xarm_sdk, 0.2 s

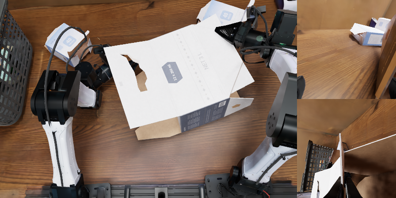R 457 -239 183, 55 80 -23, 9 -33 -94, 3. L 476 63 60, 60 -80 -3, -76 -58 29, 90. Camera 9 -30 870, 33 4 -94, -7 -99 -7
right.set_servo_cartesian([457.3, -239.5, 182.7, -103.7, -14.7, -31.1])
right.set_gripper_position(28)
left.set_servo_cartesian([475.8, 63.2, 60.3, 96.2, -72.9, 30.8])
left.set_gripper_position(751)

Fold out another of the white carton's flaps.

right.set_servo_cartesian([457.4, -239.5, 183.0, -103.7, -14.7, -31.0])
right.set_gripper_position(0)
left.set_servo_cartesian([442.8, 84.0, 71.6, 112.2, -76.7, 11.7])
left.set_gripper_position(754)
